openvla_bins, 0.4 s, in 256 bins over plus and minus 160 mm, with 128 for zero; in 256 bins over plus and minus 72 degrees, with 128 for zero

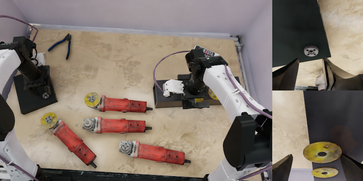R 250 26 793, -1 42 91, -6 -91 42, 86. L -402 4 823, -2 41 91, 99 -14 8, 46. Camera 822, 2 -41 -91

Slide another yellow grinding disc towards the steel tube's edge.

128 107 121 139 129 128 232 128 128 128 128 128 128 124
